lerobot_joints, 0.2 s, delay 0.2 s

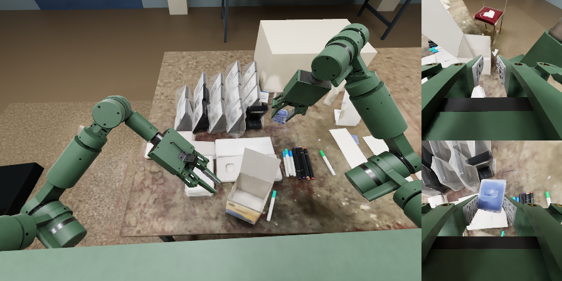R joints 155 -89 52 79 36 -113 -121, 604 -273 250, 28 9 -96, -23 -96 -16, 44. L joints -119 -97 134 -96 -59 95 50, 367 -14 211, -33 -66 -67, -90 43 1, 26. Torso joints 171. Base. Head -2 54. Camera 115 1 789, 59 -2 -81, -5 -100 -1
{"right_j1.pos": 155.4, "right_j2.pos": -88.9, "right_j3.pos": 51.6, "right_j4.pos": 78.6, "right_j5.pos": 36.4, "right_j6.pos": -112.7, "right_j7.pos": -120.8, "right_grip.pos": 52, "left_j1.pos": -118.5, "left_j2.pos": -97.3, "left_j3.pos": 134.0, "left_j4.pos": -96.3, "left_j5.pos": -59.3, "left_j6.pos": 94.5, "left_j7.pos": 50.2, "left_grip.pos": 31, "t1.pos": 171.3, "forward.pos": 0.0, "left.pos": 0.0, "turn_left.pos": 0.0, "pan.pos": -2.0, "tilt.pos": 54.4}

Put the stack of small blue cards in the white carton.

{"right_j1.pos": 160.5, "right_j2.pos": -101.1, "right_j3.pos": 46.7, "right_j4.pos": 95.2, "right_j5.pos": 54.1, "right_j6.pos": -126.0, "right_j7.pos": -103.5, "right_grip.pos": 45, "left_j1.pos": -118.5, "left_j2.pos": -97.3, "left_j3.pos": 134.0, "left_j4.pos": -96.3, "left_j5.pos": -59.3, "left_j6.pos": 94.5, "left_j7.pos": 50.2, "left_grip.pos": 31, "t1.pos": 171.3, "forward.pos": 0.0, "left.pos": 0.0, "turn_left.pos": 0.0, "pan.pos": -2.0, "tilt.pos": 54.4}
